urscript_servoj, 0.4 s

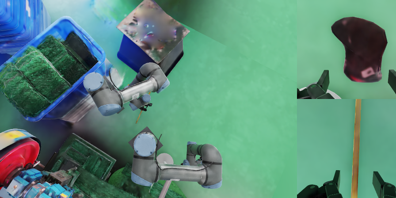R joints -278 -208 -95 30 93 144, -235 -75 79, 4 -6 -100, 45 -89 7, 52. L joints 44 -195 -81 -4 85 -33, -183 646 99, 18 -5 -98, 22 97 -1, 88. Camera -30 224 1959, -14 -16 -98, -76 64 0
servoj([-4.8604, -3.6291, -1.6527, 0.5198, 1.6231, 2.5087]) # right
rq_move(103) # right
servoj([0.7723, -3.4069, -1.4068, -0.0635, 1.4847, -0.5817]) # left
rq_move(0) # left

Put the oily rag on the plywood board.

servoj([-4.8696, -3.7431, -1.5037, 0.4855, 1.6235, 2.5074]) # right
rq_move(102) # right
servoj([0.7269, -3.5009, -1.2801, -0.0765, 1.4745, -0.5993]) # left
